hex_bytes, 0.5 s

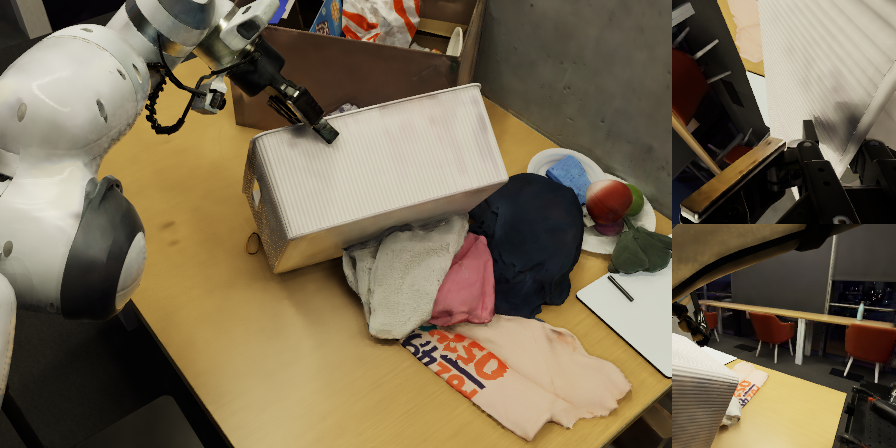R -15 650 805, 70 68 -22, -32 57 76, 24. Camera 959, 0 72 69, 100 0 0

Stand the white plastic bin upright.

83878786690C82C79CCF3
